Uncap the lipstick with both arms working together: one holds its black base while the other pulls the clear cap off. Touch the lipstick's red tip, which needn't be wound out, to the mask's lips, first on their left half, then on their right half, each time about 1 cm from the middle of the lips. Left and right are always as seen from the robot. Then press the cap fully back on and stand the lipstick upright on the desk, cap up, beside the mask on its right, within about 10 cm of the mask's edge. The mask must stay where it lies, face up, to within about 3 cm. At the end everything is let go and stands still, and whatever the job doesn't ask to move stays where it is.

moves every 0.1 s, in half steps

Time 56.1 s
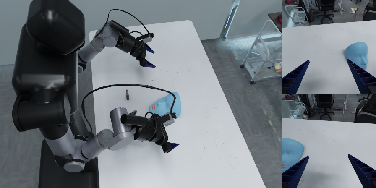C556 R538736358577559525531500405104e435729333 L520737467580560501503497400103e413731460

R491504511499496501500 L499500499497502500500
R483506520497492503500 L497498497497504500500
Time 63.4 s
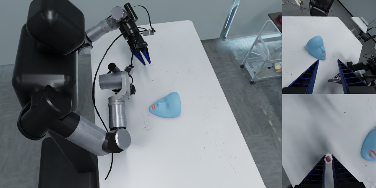C556 R483763433513585551592508463017e474712337 L510729451551543425448447434052e418721486

R521466473523512522490 L493506463493510501500
R527472467524514524490 L493506463490510501500
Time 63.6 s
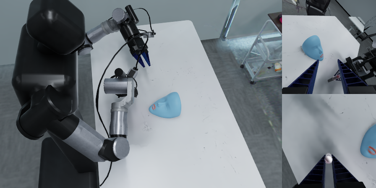C556 R485761430508581557589519460017e473712330 L509730447548541422445445437052e419721485

R527468470524516524490 L493506463490508501500
R527470467524516524490 L493506463491508502500e500502497
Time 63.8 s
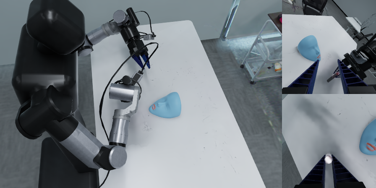C556 R487758427504577564585531457017e471712323 L509730444546538420444442441052e419722484

R527470467524516524490 L493506463493510501500e501500499
R528472466523516525490 L492508467494510503500
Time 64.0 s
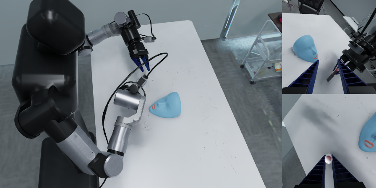C556 R489755423500571570579543456017e468711316 L508731440543537417442441444052e420722483

R530474465524516524490 L492506464491508502500
R531474463524518524490 L493506463493508501500
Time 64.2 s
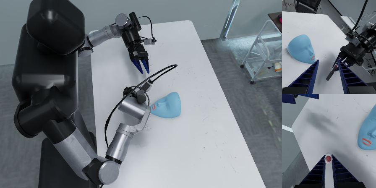C556 R492752420498564577572554457017e465710311 L507731437540535415441439447052e420722482

R530476465523518525490 L493506463493510501500
R531474466523516525490 L493504463490510501500
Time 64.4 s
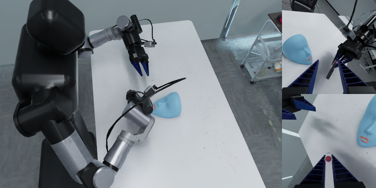C556 R494749416497557582564564458017e462710307 L507732433537532413439438451052e421723481

R530474465523516525490 L493506463491508502500
R531474463523518525490 L493506463493508501500
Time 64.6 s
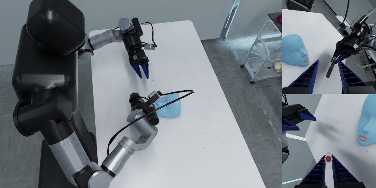C556 R497746413496549587555574461017e459710305 L506732430535530411438436454052e422724479

R531476463523518525490 L493504463493510501500
R531476463523516525490 L492506464491510502500
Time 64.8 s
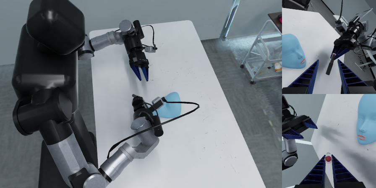C556 R500744409497541591546582464017e456711303 L505733426531528409437435458052e423724478

R529476463523516525490 L493506463491510502500
R527476464523516525490 L492506461491510502500e506500497
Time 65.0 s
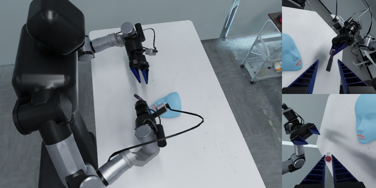C556 R502741405499533594536588470017e454712302 L505733422528525407436433463052e424724477

R527476464523516525490 L492504461492510500500e506498500
R529476463526516525490 L492508467493508501500
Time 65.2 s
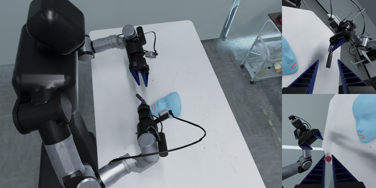C556 R505738401501524597526594476017e451713302 L504734419525522406435432467052e425724477

R527476464526516525490 L493506466493508501500
R527478467522516524490 L493504463493508501500
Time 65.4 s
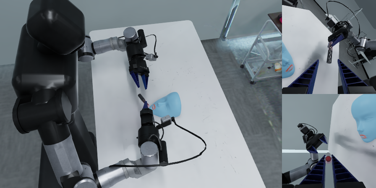C556 R508736398505516599516597483017e449714303 L503734416522520405434431470052e425725475

R526476469520514522490 L495504462491510502500
R518482475516510518490 L501502456494508503495
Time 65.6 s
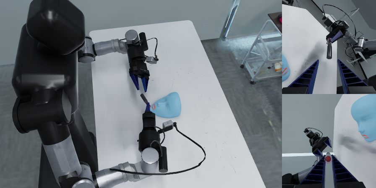C556 R510734395508510599508599490017e448715303 L503734412519518403433430474051e427725474

R511490485509506510490 L506500454496504501495e515498492
R506494495504502504490 L506500468e508496503
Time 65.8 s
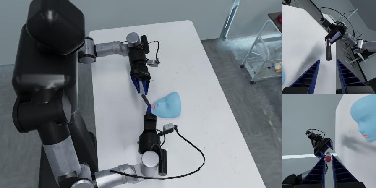C556 R511733393510508599504600492017e448715303 L504734408518516403433430476048e428725473

R503496500 L505502476500502500495
R501496501e497506508 L510500475500502500495
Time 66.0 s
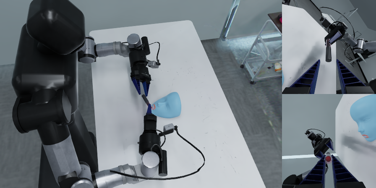C556 R511733393510508599504600492017e448715303 L504734406518516403433430476045e429724473

R500494503 L511498474
L508498479
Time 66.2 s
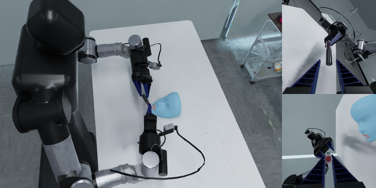C556 R511733393510507599504600492017e447716304 L506734403517516403433430476044e430724472

L505498482
L505500485e504496510
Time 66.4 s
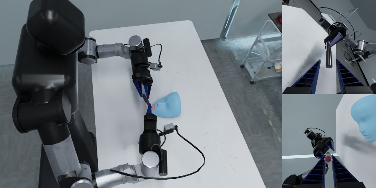C556 R511733393510507599504600492017e447716304 L506734402517516403433430477044e431724472

L503500486e504494513
L503502489
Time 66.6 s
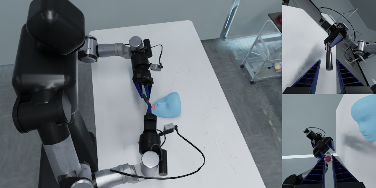C556 R511732393510507599504600492017e447716304 L507734401517516403433430476044e432724473

L503500486
L503500489
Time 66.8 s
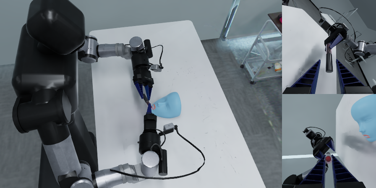C556 R511732393510507599504600492017e447716304 L507734400517516403433430476044e432724473

L500500492
L502502496
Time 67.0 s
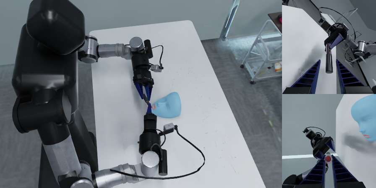C556 R511732393510507599504600492017e447716304 L507734399517516403433430476044e432724472

hold
hold
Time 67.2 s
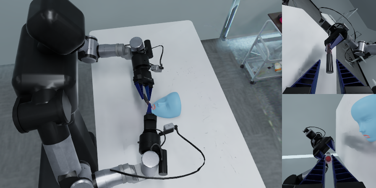C556 R511732393510507599504600492017e447716304 L507734399517516403433430476044e432724472

L499500496
hold
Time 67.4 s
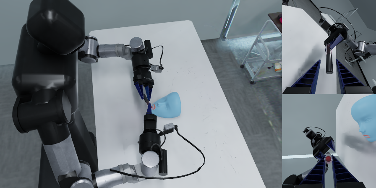C556 R511732393510507599504600492017e447716304 L507734399517516403433430477044e432724472

hold
hold
hold
